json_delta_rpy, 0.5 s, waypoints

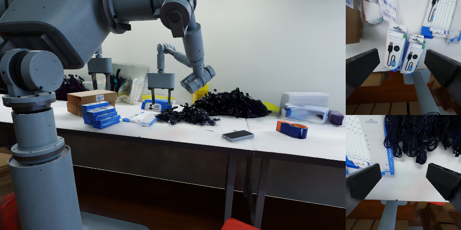R 489 -154 130, 0 0 -100, 4 -100 0, 88. L 434 203 211, 1 0 -100, -9 -100 0, 87. Camera -647 -542 382, 93 26 -26, 27 -96 0

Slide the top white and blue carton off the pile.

{"right": {"position": {"x": 38.9, "y": 100.8, "z": -34.5}, "rotation": {"roll": -0.1, "pitch": 0.5, "yaw": 2.1}}, "left": {"position": {"x": -1.3, "y": -2.1, "z": -0.7}, "rotation": {"roll": 0.0, "pitch": 0.1, "yaw": -0.2}}}
